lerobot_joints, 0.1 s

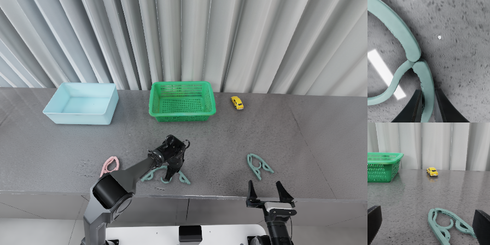R joints -1 0 1 -2 6 4, 187 -303 123, 100 -4 -2, -4 -100 -2, 99. L joints -44 115 -90 0 68 -106, 304 30 13, 4 -2 -100, 90 -44 5, 12. Camera -47 16 788, 63 -3 -78, -2 -100 2
{"right_j1.pos": -1.5, "right_j2.pos": -0.1, "right_j3.pos": 1.1, "right_j4.pos": -2.1, "right_j5.pos": 6.3, "right_j6.pos": 3.9, "right_grip.pos": 100, "left_j1.pos": -43.8, "left_j2.pos": 115.0, "left_j3.pos": -89.8, "left_j4.pos": -0.1, "left_j5.pos": 68.0, "left_j6.pos": -105.9, "left_grip.pos": 12}

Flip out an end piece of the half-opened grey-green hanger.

{"right_j1.pos": -1.5, "right_j2.pos": -0.1, "right_j3.pos": 1.1, "right_j4.pos": -2.1, "right_j5.pos": 6.3, "right_j6.pos": 3.9, "right_grip.pos": 100, "left_j1.pos": -44.7, "left_j2.pos": 114.6, "left_j3.pos": -88.5, "left_j4.pos": 0.0, "left_j5.pos": 69.4, "left_j6.pos": -106.8, "left_grip.pos": 0}
